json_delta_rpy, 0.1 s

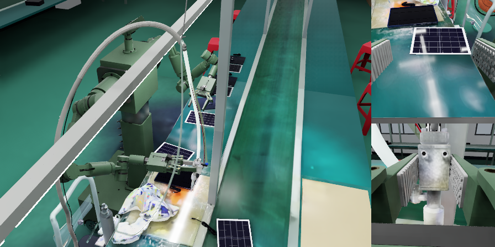R 484 -364 191, 99 17 0, 17 -99 0, 32. L 330 129 188, -12 -87 -49, -99 14 0, 84. Camera 865 -1539 1277, -28 78 -56, 94 34 0

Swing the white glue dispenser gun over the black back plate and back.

{"right": {"rotation": {"roll": -0.1, "pitch": 0.1, "yaw": 0.0}, "grip": 0.29}, "left": {"grip": 1.00}}
